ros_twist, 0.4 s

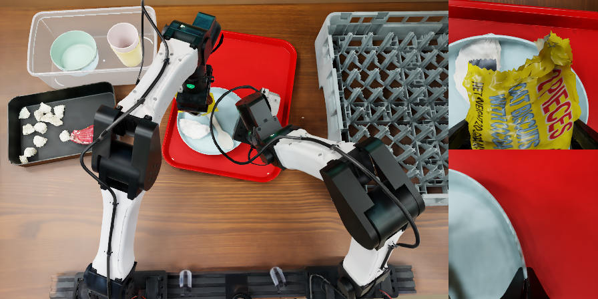R 380 -45 23, 53 16 -83, -21 -93 -32, 3. L 424 79 81, -2 -1 -100, 99 -13 -2, 65. Camera 17 27 914, 32 -1 -95, -3 -100 0

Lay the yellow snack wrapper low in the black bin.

right_twist: {linear: {x: -0.001, y: -0.001, z: 0.001}, angular: {x: 0.00, y: 0.00, z: 0.01}}
right_gripper: {position: 0.000}
left_twist: {linear: {x: -0.050, y: 0.249, z: 0.048}, angular: {x: 0.00, y: -0.06, z: 0.12}}
left_gripper: {position: 0.064}
